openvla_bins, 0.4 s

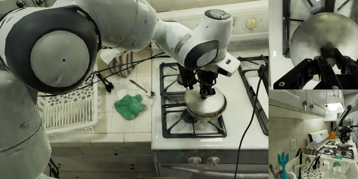R 277 18 757, 16 64 75, -6 -75 65, 22. Camera 772, -15 -61 -78

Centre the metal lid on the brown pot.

134 126 129 128 128 128 0
